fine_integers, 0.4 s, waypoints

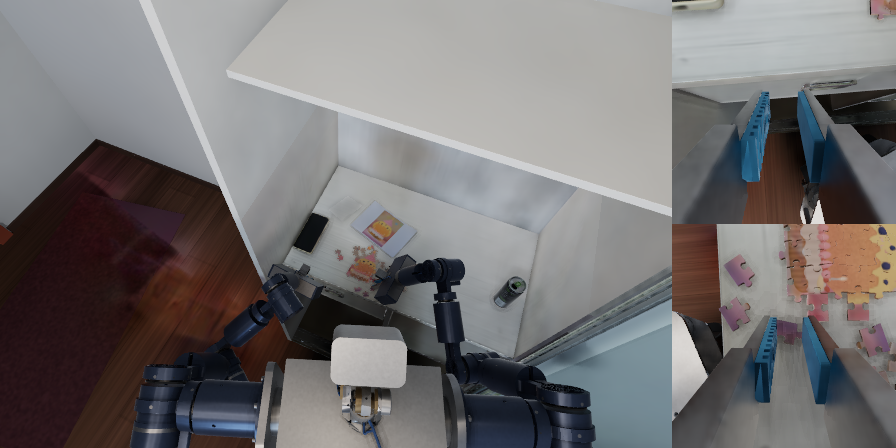R 455 -64 31, 20 43 -88, 90 -44 -1, 16. L 445 169 70, 43 -21 -88, -43 -90 1, 17. Camera -83 37 1326, 51 3 -86, 5 -100 -1
45467,-6447,3054,-23834,-14837,-6009,1601,44484,16941,6990,28662,-6444,7292,1686

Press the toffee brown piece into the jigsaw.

46634,-1826,2674,-23750,-14642,-5213,1574,44493,16935,7013,28666,-6440,7291,1553
